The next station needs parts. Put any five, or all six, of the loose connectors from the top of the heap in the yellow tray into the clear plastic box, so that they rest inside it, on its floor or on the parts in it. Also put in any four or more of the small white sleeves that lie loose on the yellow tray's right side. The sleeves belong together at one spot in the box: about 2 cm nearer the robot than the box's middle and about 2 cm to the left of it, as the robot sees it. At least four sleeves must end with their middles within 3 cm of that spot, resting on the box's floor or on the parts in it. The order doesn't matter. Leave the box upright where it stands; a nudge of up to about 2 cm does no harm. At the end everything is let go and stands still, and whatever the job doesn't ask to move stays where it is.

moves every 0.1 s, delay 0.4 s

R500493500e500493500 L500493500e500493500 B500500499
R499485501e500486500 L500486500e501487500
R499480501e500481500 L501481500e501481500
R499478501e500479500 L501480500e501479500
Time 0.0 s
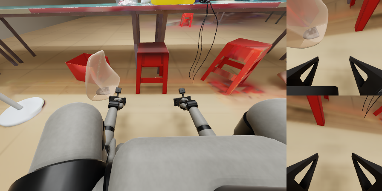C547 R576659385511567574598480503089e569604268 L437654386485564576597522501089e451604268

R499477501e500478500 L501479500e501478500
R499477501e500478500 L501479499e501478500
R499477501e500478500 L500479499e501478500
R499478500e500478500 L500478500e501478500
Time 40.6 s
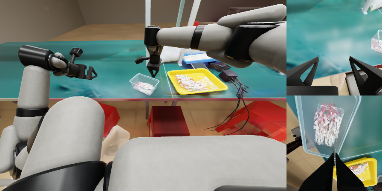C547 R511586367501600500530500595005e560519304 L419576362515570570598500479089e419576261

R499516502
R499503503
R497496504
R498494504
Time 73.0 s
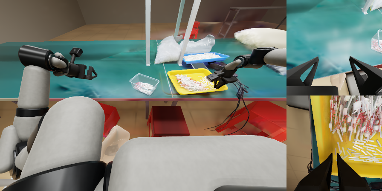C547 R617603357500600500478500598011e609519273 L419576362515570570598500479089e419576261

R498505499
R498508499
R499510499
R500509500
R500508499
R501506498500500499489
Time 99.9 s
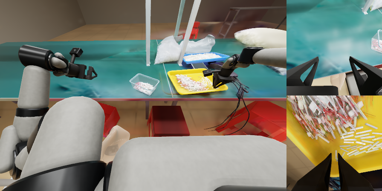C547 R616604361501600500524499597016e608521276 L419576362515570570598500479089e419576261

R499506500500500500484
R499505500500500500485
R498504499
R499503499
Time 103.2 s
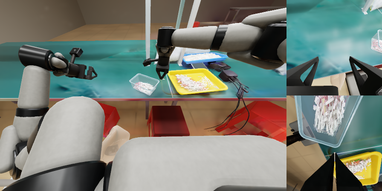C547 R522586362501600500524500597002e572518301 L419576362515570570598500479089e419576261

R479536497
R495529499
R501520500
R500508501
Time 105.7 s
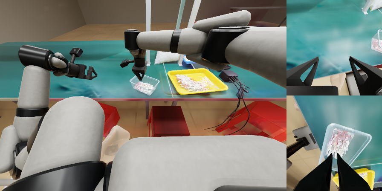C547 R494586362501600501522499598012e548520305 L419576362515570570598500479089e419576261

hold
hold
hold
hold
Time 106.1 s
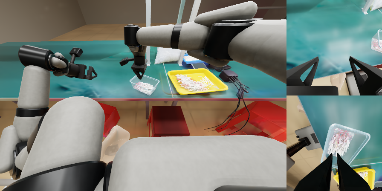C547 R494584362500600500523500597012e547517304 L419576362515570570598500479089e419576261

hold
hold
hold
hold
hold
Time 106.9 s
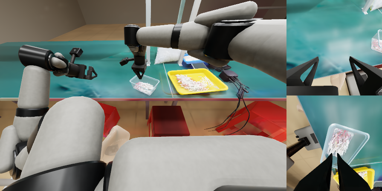C547 R494584362500600500523500597012e547517304 L419576362515570570598500479089e419576261

done
